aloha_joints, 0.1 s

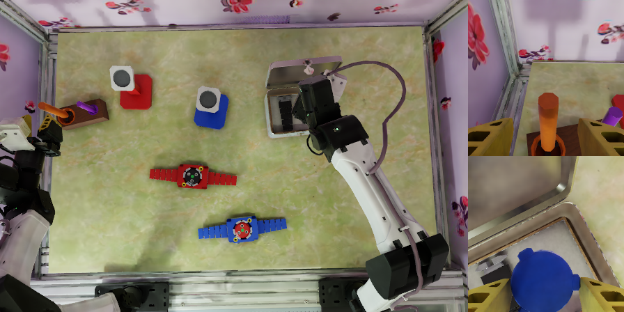R joints 18 122 101 -42 17 37, 507 -191 104, 50 -14 -86, -36 -93 -5, 46. L joints 31 105 53 34 28 9, 475 489 156, 96 2 -27, 2 -100 -1, 45. Camera 307 20 862, 9 0 -100, -2 -100 0
[0.535, 1.841, 0.933, 0.597, 0.491, 0.160, 0.48, 0.316, 2.126, 1.755, -0.731, 0.297, 0.649, 0.49]

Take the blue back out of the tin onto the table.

[0.511, 1.777, 0.870, 0.585, 0.532, 0.140, 0.62, 0.332, 2.082, 1.715, -0.741, 0.233, 0.694, 0.33]
